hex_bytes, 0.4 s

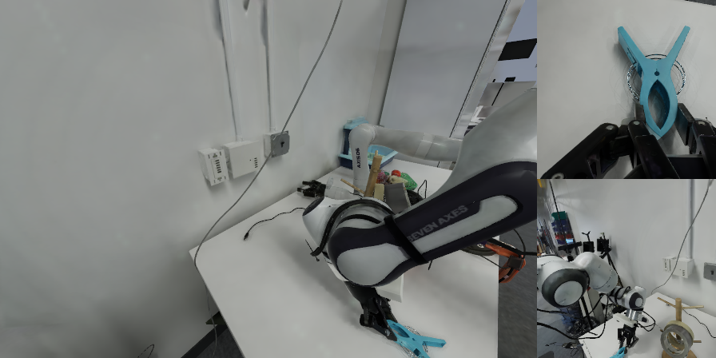R 264 513 201, 50 78 -38, -59 -1 -81, 33. Camera 536, -2 45 89, 100 5 0

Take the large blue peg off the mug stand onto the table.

8008017FC7FF80D7FDFF9
